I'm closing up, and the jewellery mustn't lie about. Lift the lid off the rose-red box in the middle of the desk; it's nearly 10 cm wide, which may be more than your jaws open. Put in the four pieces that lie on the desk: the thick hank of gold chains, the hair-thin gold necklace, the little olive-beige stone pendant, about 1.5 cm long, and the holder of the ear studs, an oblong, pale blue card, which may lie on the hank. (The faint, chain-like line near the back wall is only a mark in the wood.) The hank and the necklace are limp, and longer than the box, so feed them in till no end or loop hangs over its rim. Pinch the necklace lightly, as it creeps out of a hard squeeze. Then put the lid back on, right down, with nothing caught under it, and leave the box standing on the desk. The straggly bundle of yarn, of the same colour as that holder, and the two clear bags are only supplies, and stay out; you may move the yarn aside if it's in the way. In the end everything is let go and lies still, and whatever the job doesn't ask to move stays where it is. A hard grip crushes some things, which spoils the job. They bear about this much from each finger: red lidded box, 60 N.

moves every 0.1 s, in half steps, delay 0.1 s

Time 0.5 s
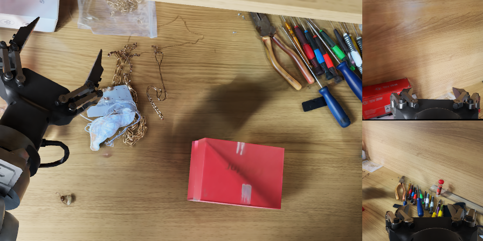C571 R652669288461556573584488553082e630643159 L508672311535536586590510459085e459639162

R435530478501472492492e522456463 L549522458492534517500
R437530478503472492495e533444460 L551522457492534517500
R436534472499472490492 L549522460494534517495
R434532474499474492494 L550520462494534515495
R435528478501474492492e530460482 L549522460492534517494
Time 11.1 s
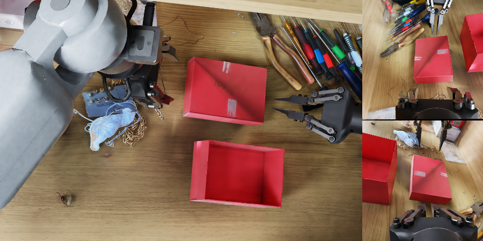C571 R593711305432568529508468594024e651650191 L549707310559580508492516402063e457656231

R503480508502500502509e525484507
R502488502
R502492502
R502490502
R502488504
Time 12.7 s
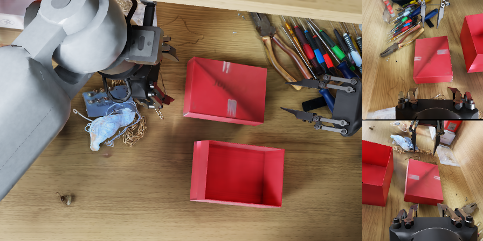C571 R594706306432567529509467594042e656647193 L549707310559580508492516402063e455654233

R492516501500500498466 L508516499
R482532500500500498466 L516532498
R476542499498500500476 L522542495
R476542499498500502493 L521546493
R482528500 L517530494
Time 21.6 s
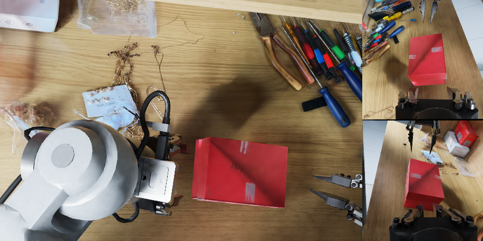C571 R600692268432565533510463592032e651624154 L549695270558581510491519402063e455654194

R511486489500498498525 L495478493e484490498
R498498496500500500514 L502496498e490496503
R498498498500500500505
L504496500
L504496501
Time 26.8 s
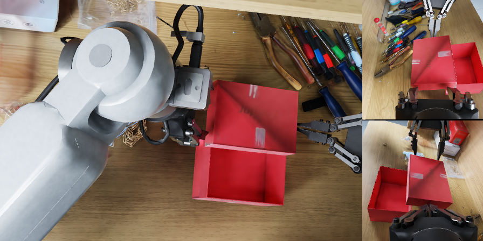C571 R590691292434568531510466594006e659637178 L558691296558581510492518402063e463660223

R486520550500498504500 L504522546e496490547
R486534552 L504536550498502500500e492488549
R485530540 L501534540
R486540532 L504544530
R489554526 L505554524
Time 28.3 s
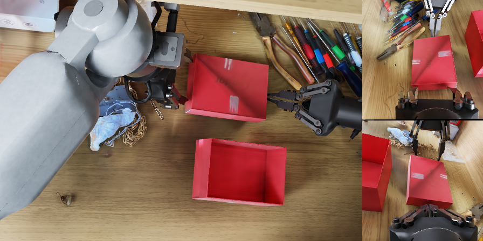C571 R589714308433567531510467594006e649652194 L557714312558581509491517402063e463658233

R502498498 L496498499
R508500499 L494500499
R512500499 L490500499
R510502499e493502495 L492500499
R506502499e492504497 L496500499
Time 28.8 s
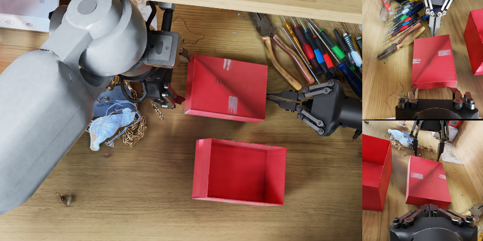C571 R590713308432567531510467594006e649652194 L556713312558581509491517402063e462658233

hold
hold
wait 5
R508490499 L481482496498488500500
R518478500 L461464495496474500500
R522462501500498498537 L449468480498468498500
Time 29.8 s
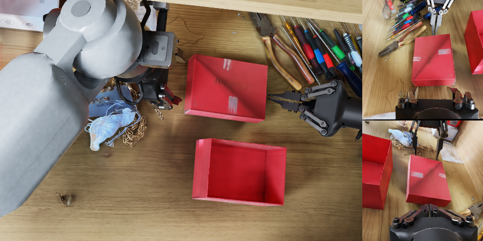C571 R591713308432567530510467594006e649652194 L552712311557581511497516401063e460657230

R522454501500496498537 L449478464500466498500
R515464504500498498527e539474507 L466492466498478500500
R509484505500500498509e535476506 L468490468498480498492e505504425
R501498496 L453490463500472498492e512504402
R498500496 L463494464498478498495
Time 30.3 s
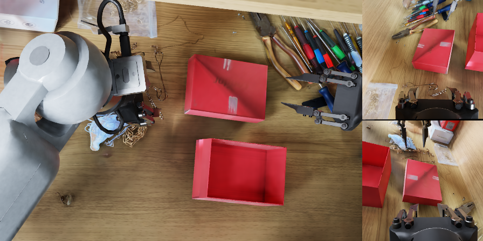C571 R595705308432567529509468594042e655648195 L541708304554581524522514403059e456657212

R498500496 L464492466498478500495
R498500496 L449492464498470500500e524492402
R498500498 L461496464498478500500e538498413
Re514490500 L466494468498478498495
Re514488500 L460492469500476498500
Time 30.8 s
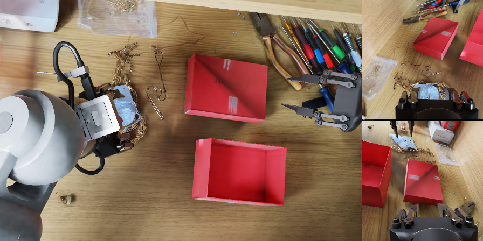C571 R594705308432567529508468594042e655648195 L530706295548581533542512410051e461656190

L462494466498478500500e548488417
L479496480498486500500e558500447
L484494488500488498500
L478496487500488500500
L480498484500488500500e542492461
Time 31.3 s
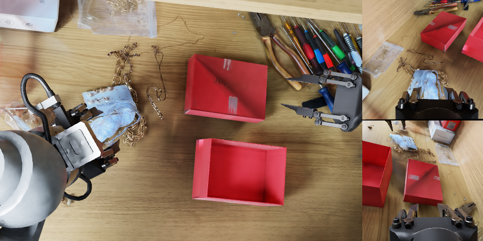C571 R595706308432568529508468594042e657647195 L523705289543582539555511417048e470653176

L486498486500490500500e548496466
L489498489500492500500
L489498493500494500500
L489498495
L491498495500496500500e527498487
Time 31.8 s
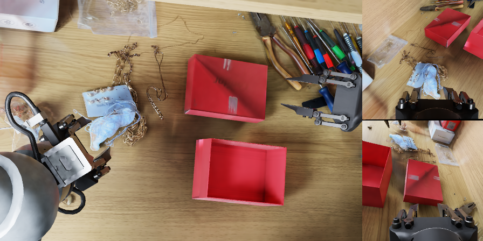C571 R594706308432568529508468594042e657647195 L519705286540582542560511421048e476651169

L493500495500494500500e533498486
L493500495498494498500
L491500495
L496498499
hold
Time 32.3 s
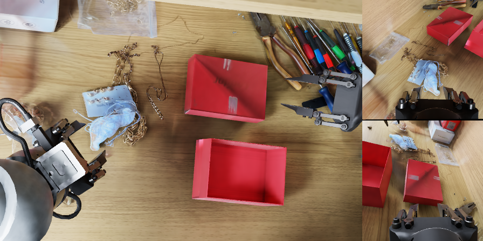C571 R594706308432568529508468594042e657647195 L518705285539582542563510423048e480651167

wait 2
L509520509
L519538520502498500500
L525550523
L523550521
L516534514
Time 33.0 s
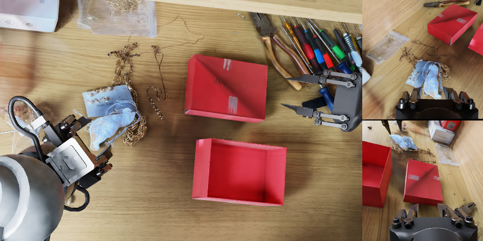C571 R594706308432568529508468594042e657647195 L521711288539581544564511424048e483653168

L509520507
L507514507
L505510505500500502495e491504509
L504506503500500502495e489502505
L502502500500500500492
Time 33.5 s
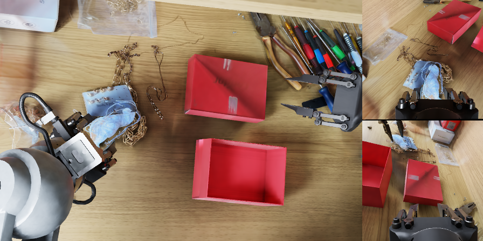C571 R594706308432568529508468594042e657647195 L523716290538582544564511424045e484654171

L502502500500500498492
L500502500500500500492
L498504500498500500492
L500502500500500500492
L500500502500500500492
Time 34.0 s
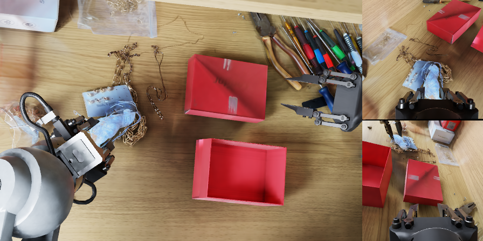C571 R594706308432568529508468594042e657647195 L523716290538582543564511424032e483655171

L502500498500500500492
L502500500500500500492
L500500500500500500492
L500500500500500500492
L500500500500500500492
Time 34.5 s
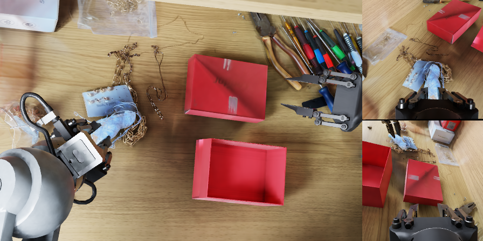C571 R594706308432568529508468594042e657647195 L523716290538582543564511424020e483655171

L500500500500500500492
L500500500500500500495
L500500500500500500495
L500486500500500500506
L500472500
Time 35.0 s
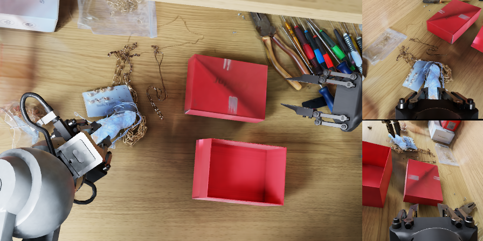C571 R594706308432568529508468594042e657647195 L523716290538582543564510424019e483655171

L499458504
L499454504
L500468504
L500486504
hold
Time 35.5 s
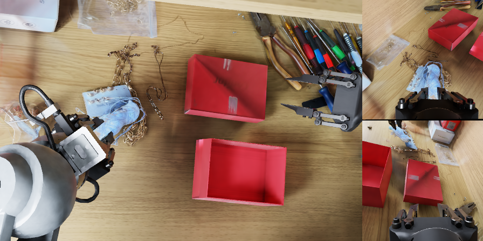C571 R594706308432568529508468594042e657647195 L523708290538582543564510424019e481654171

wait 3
L507500471
L513502442
L519506427
L516504436
L514504446
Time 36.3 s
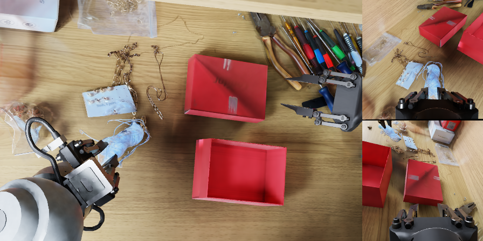C571 R594706308432568529508468594042e657647195 L525708280538582544564511424019e483648162

L508502469
L506512479
L506518483
L506524479e485486490
L504520483e479490493
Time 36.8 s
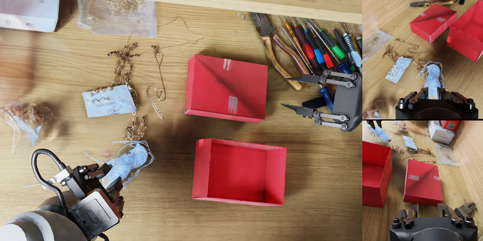C571 R594706308432568529508468594042e657647195 L527711273538581544564511424019e484643155

L502518484
L504512487
L503512494500500500525
L501516496500500500525
L501518496498500498518e485500506
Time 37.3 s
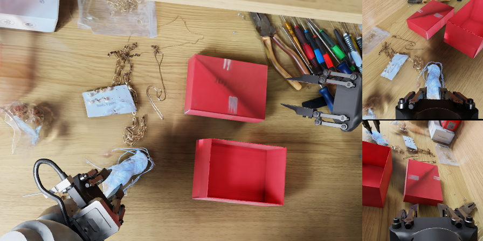C571 R594706308432568529508468594042e657647195 L527714272538581544563512424033e482641154

L501516496e481502506
L500510498
L502504498
hold
hold
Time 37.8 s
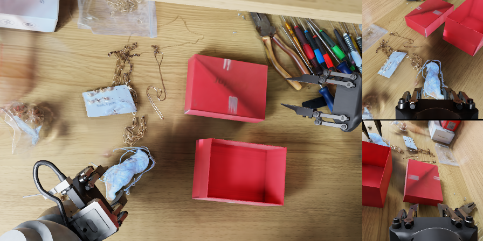C571 R594706308432568529508468594042e657647195 L527716271538582543563511423044e478642156

L498478502498512502500
L499452506497524504500
L489450540499532506500
L485464562499534506500
L477480575499530506507e471560612
L479488575499530504507e485550611
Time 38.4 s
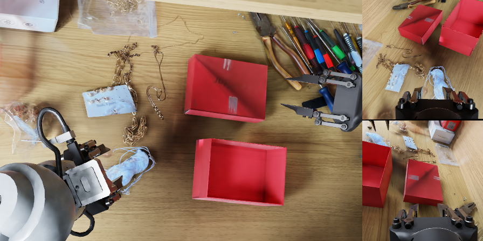C571 R594706308432568529508468594042e657647195 L526708278544585529542509410045e465649172

L483494557500518504505
L480496551499516504500
L486496546496522502500
L481496555499520504500
L490500529498510502500
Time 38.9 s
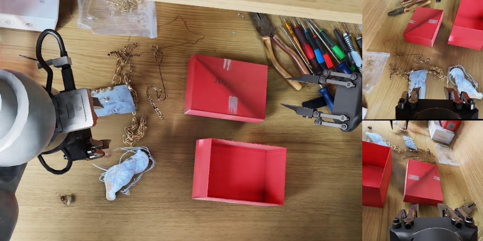C571 R594706308432568529508468594042e657647195 L522705291546587519523509403050e459656195

L495500523498508502505e463488545
L494498521498512502505e454484552
L487498526500510504500
L494500517498508502500
L496500515498508500500e470484536
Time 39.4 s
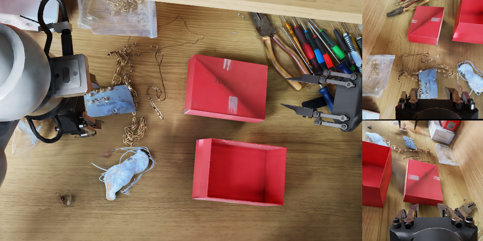C571 R594706308432568529508468594042e657647195 L520705298546588514514508401055e452655207

L496500517498506500500e462478537
L490502515498506502500
L496500513500506502500
L495500511500504502500
L499502506e478484519
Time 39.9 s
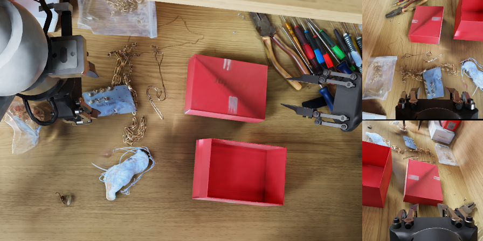C571 R594706308432568529508468594042e657647195 L519704301546588511509507401055e447652215

L498502502e477484513
L496502499
hold
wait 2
L512522501
L522542501
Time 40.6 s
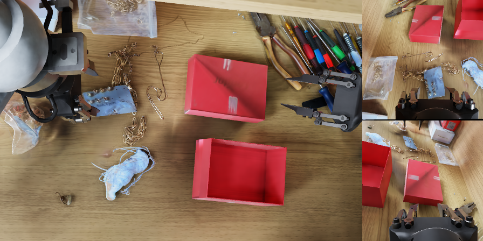C571 R594706308432568529508468594042e657647195 L519705302546588511508508401055e445650217

L530554498
L528556499e511508509
L520542498e503502510
L508526499
L504510501500502498495
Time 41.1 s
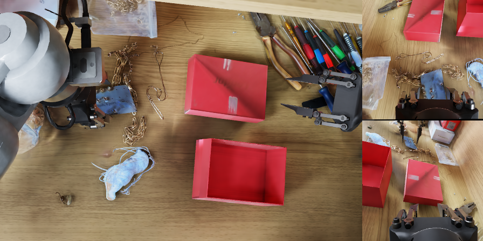C571 R594706308432568529508468594042e657647195 L525716302546588510508507401055e448652218

L502502502500502498495
L500500502500500500492
L500500502500500500492
L500500500500500500492
L500500500500500500492
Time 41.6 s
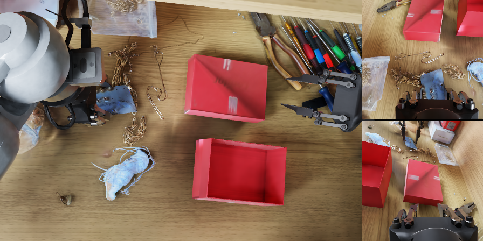C571 R594706308432568529508468594042e657647195 L525717302546588510508507401045e448653218

L500500500500500500492
L500500500500500500492
L500500500500500500492
L500500500500500500492
L500500500500500500492
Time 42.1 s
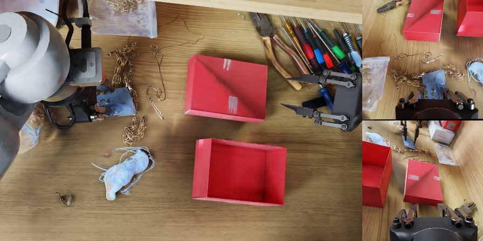C571 R594706308432568529508468594042e657647195 L525717302547588510508507401032e448653218

L500500500500500500492
L500500500500500500495
L500500500500500500495
L500486500500500500506
L500472500
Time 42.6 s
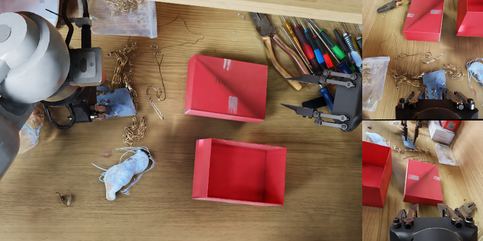C571 R594706308432568529508468594042e657647195 L525716302547588509508507401030e448652218

L499442504
L500422504
L503444506e478482521
L502478504e485488512
hold
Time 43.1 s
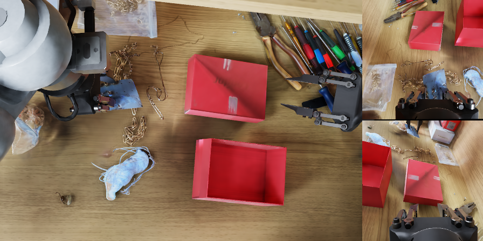C571 R594706308432568529508468594042e657647195 L525705302547588510508507401030e445650220

hold
hold
L527482487511504493500
L550466478522506483500
L560460464526508479500
L558462467526508481500
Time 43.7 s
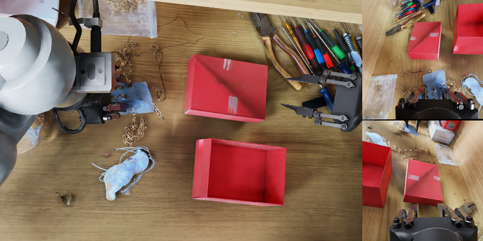C571 R594706308432568529508468594042e657647195 L531700300553583518506517402030e444650215

L543472473516506486500
L545480472511510493500
L555480471514514496500
L555482469511514495500
L554488467504516501500e521516509
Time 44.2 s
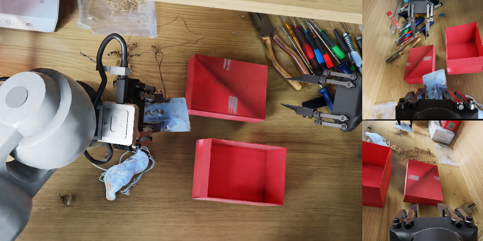C571 R594706308432568529508468594042e657647195 L544694293562575524499532405030e446651206

L558496467501520510500e530524535
L570490465503524510500
L568494465503524512500
L568496465501522512500
L568496465501522510500
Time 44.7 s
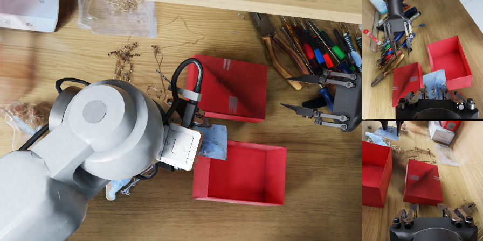C571 R594706308432568529508468594042e657647195 L559693284559580515479533408030e453655215

L540500479501514506500
L540504479501514508500
L551510474501520512500
L563506468501522510500
L550530478502524514500
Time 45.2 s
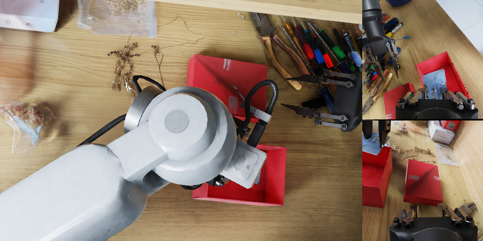C571 R594706308432568529508468594042e657647195 L572693277554584506461531413030e462659227

L540548481502526514500
L527546489501520512500
L513542494501514510500e507490543
L506538499501512508500e497486543
L498536500501510508500
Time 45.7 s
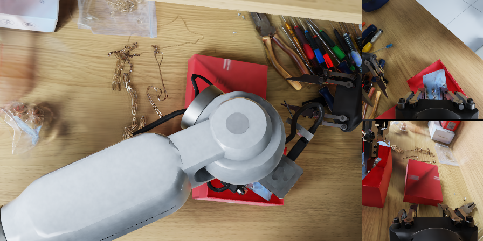C571 R594706308432568529508468594042e657647195 L581702274546589499444528422030e469659238

L500530500501508506500
L504522500500506504500
L502514502e495490525
L502514502500502502514e491488527
L496518502500502502507
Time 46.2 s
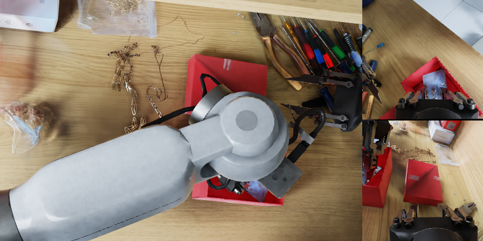C571 R594706308432568529508468594042e657647195 L581708273543590497439526425031e469658243

L498518500500502502500
L498518498
L500514498
L500506498e496494513
Le496492515
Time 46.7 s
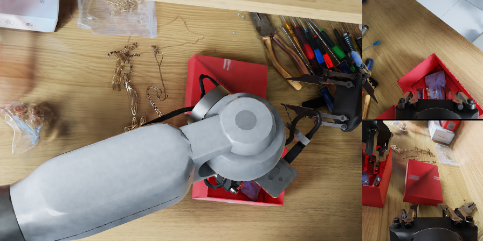C571 R594706308432568529508468594042e657647195 L581711273542591496438526426037e469657244

L498502502
hold
hold
L496468500502510502500
L492432501502518504500
L480406504506524503500
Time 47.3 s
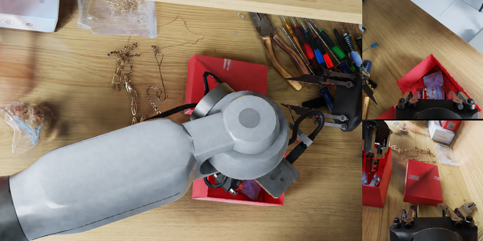C571 R594706308432568529508468594042e657647195 L580708273540591494434525429037e467654248

L468402500509528505500e472442580
L447440498508524503500e443436563
L433478498508520503500
L424498487505518505500
L457494491502512502500e452456518
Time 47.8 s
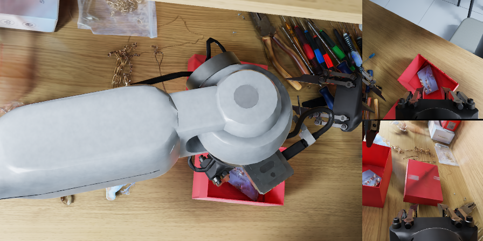C571 R594706308432568529508468594042e657647195 L567694272535593492420525445037e457643260

L457498493502512502500e448446522
L439502493506516503500
L426504489505516505500
L456500489502510502500e458456505
L459504491502510502495e458450505
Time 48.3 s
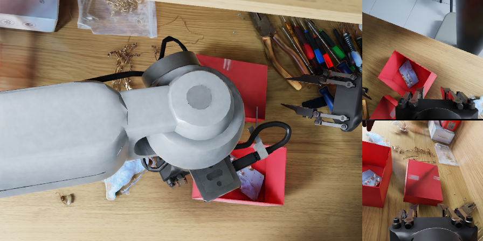C571 R594706308432568529508468594042e657647195 L554694270532594490414525456037e444633259

L438510491504516503495
L426514489505518505500
L457506491502510504500
L459506491502510502500e469462490
L442512491504516501500e457452479
